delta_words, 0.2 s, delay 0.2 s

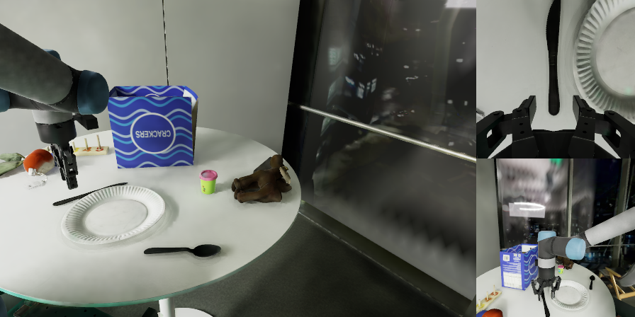R -409 373 620, 0 100 -1, 68 0 -74, 47. Camera 438, 2 43 90, 100 -5 0

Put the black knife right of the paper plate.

R left 1 down 22 away 1 tipaway 0 close 19
